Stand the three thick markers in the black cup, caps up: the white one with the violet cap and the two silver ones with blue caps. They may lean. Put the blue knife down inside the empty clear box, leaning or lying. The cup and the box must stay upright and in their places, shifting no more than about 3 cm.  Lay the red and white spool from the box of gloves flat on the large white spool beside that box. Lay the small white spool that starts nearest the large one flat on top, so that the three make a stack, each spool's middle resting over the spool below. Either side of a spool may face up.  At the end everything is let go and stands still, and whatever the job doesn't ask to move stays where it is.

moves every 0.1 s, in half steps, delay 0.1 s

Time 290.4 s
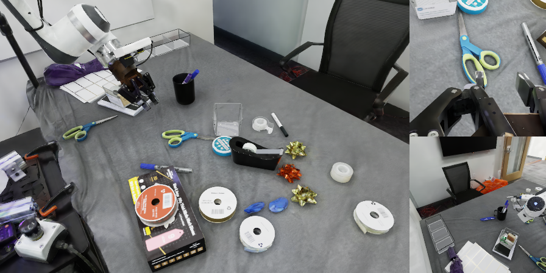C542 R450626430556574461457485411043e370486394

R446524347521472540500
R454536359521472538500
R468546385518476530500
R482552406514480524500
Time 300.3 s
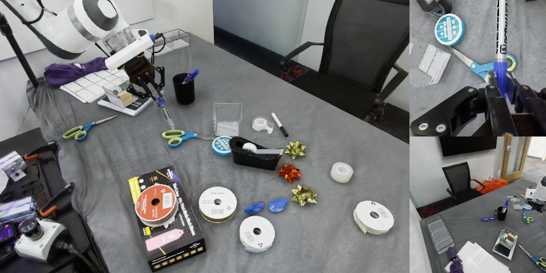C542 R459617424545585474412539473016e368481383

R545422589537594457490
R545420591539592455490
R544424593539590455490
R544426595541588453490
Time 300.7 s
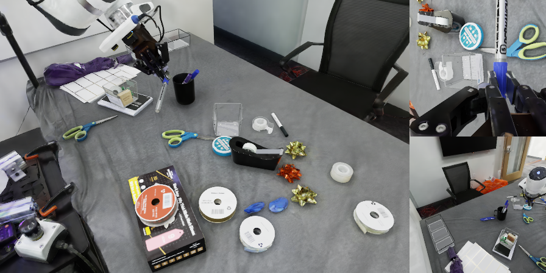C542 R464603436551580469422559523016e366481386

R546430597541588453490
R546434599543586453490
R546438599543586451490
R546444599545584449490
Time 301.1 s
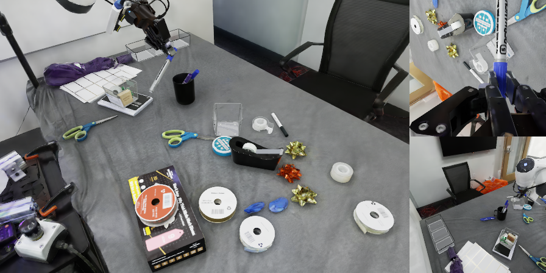C542 R469590448556575464457563565016e365483391

R546448599545584447490
R546456597547582445490
R546464595549582443490
R543488587551580441490
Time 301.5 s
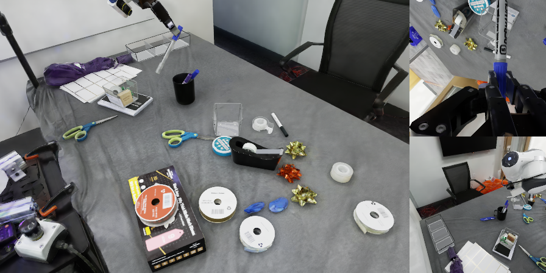C542 R473580459560569460499551586016e366487398

R539508579551578441490
R531542565547570445490
R527564550543562449490
R519578538531546462490
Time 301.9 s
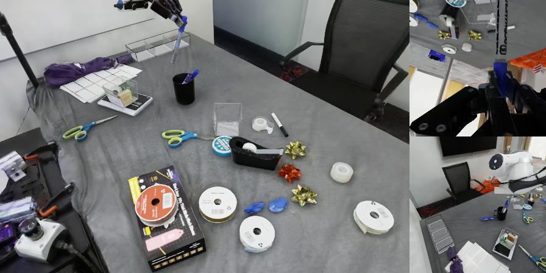C542 R478577470564562455547515587016e368495409

R516578530520534472490
R514564522510522484490
R512552520504514492490
R510534516500508498490
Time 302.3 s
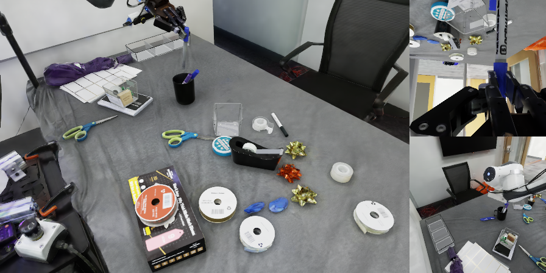C542 R479587473565558452561497579016e369502416

R508522512
R504516510
R502514508
R502516508
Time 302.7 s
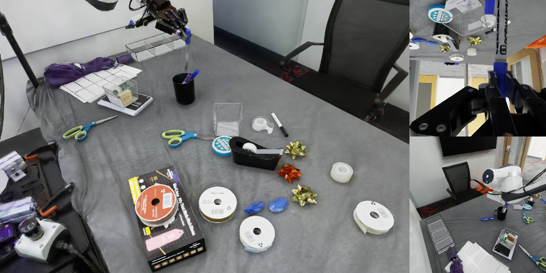C542 R480588474566558451562495578016e370504417

R500518508
R502516506
R502512506
R502506504
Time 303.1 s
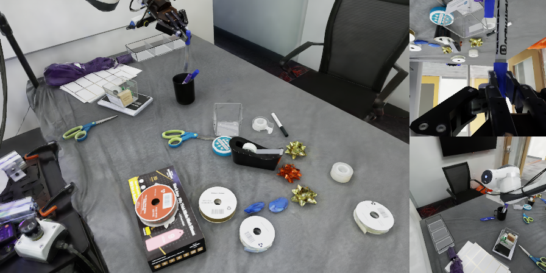C542 R480590475564558450564496577016e371505418

hold
hold
R500496498
R500498496
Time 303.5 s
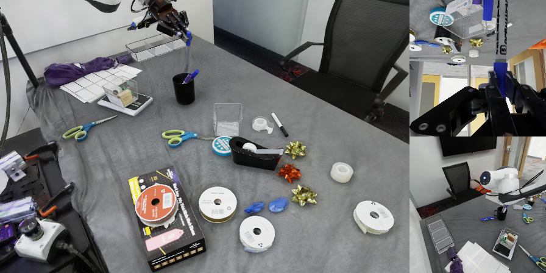C542 R480591475564558449564497577016e371507419

R498500496
R498500496
R498500496
R498500496
R498500496
R498500496
R498500496
R498500496
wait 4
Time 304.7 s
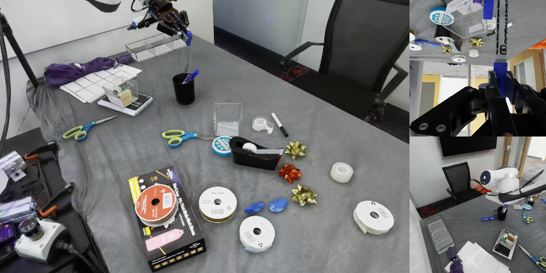C542 R480591475564558449564497577016e371507419

hold
hold
hold
hold
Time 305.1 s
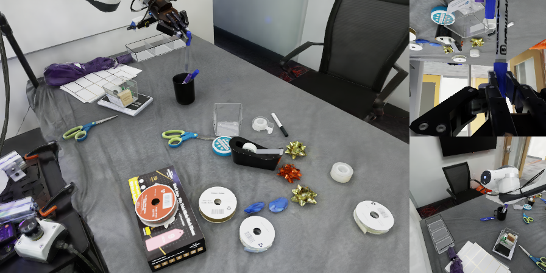C542 R480590474564558449564497577016e371506419

R500502504
R500502504
R500506506
R502510506
R504524508502498498490
R506538510
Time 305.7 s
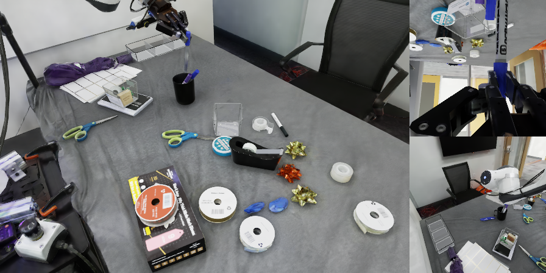C542 R480591475564558449564497577016e371506419

R510556514
R514570516
R514582518
R514586518502502494490
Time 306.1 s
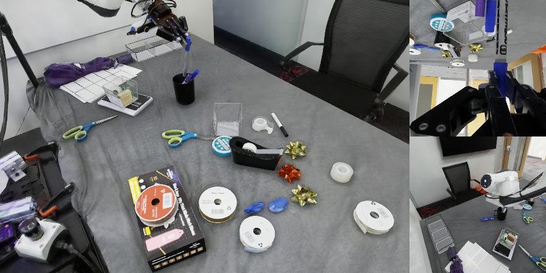C542 R479597475564559450562498578016e371508420

R512580518502502494490
R512572518502502494490
R512558516500504494490
R514548516500502494490
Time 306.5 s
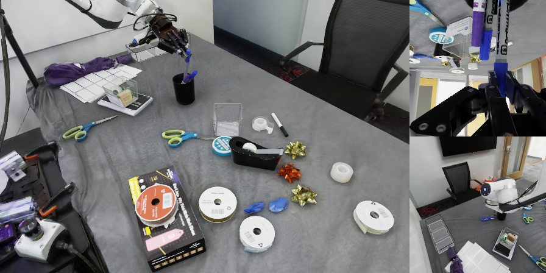C542 R478607476564559450562498578016e372512423

R514536516502502494490
R514528516502502494490
R516518516502502494490
R516514516502502494490
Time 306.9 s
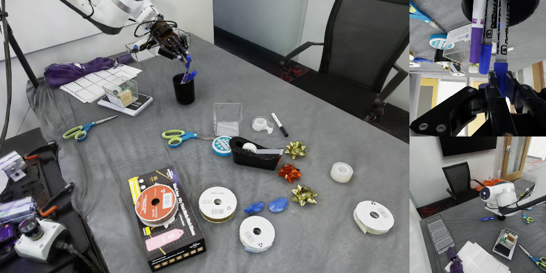C542 R478612476564559450563498578016e373515424

R516510516502502494490
R516510516502502494490
R516510516502502494490
R516510514502502494490
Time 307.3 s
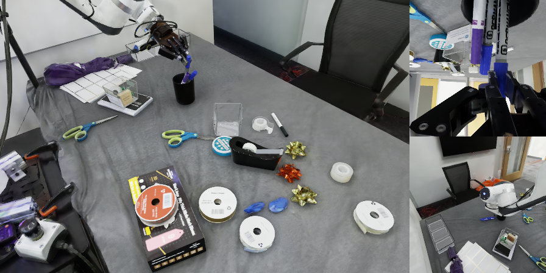C542 R478612476564559450563498578016e373516424

R514510512
R512506508
R510500504
R506496502
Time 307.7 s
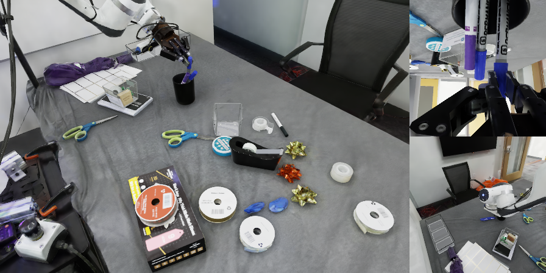C542 R479614478564558450563496577016e374518426

R502492498
R500492496
R498494494
R496496494
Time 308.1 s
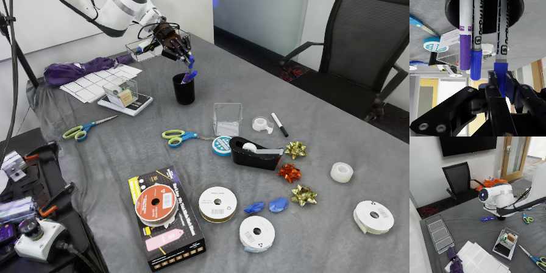C542 R480614479565558451563495577016e374519426

R496496494
R496496496
R496496496
R496496498
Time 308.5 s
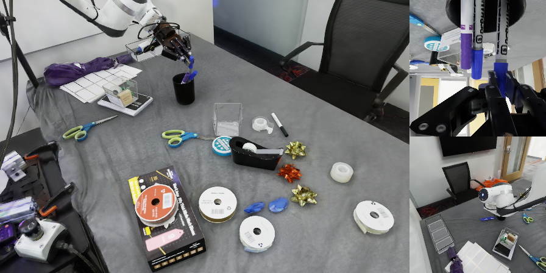C542 R480614478565558450564495577016e374519426

R496498498
R496498498
R496498500
R496498498
R496498498
R498498498
R498498496
R500498496
R500498496
hold
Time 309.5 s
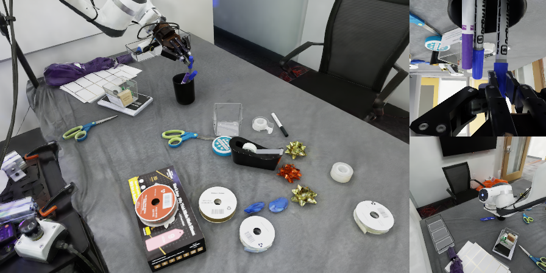C542 R480614478565558450564496577016e374519426

hold
hold
hold
hold
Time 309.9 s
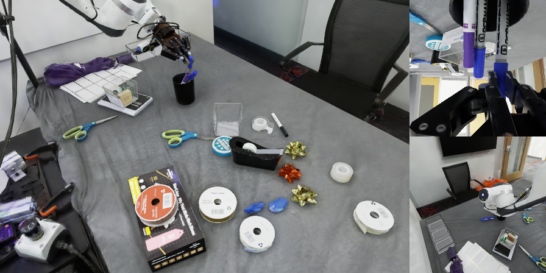C542 R479613478565557450564496577016e374518426

hold
R500500502500500500518
R500500504500500500518
R500500502500500500518
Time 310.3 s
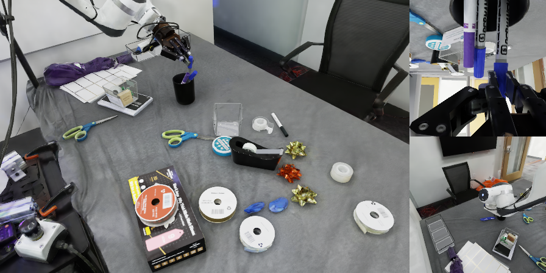C542 R479613478565557450564496577020e374518426

R500500502500500500510
R496494506
R490486510
R476470522502500502500
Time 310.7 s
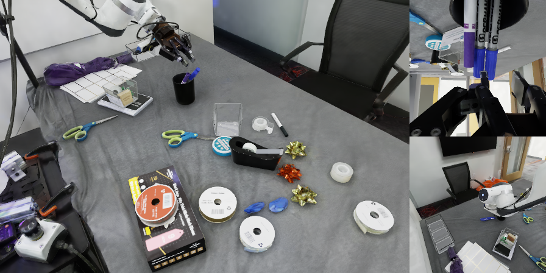C542 R479613478565557450563496577034e373518426

R464456529
R459468539518508508500
R457486547534514517500
R467518549552522525509
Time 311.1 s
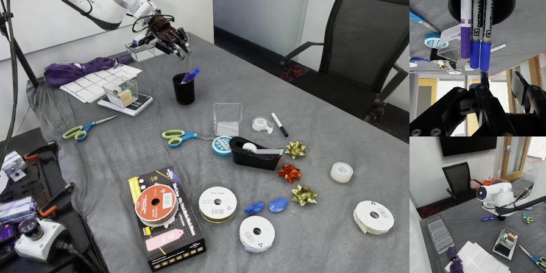C542 R475608483565559452563494577034e372516425

R479540552566528531509
R491560556571532535512
R495568558573536537500
R495570562571540539508
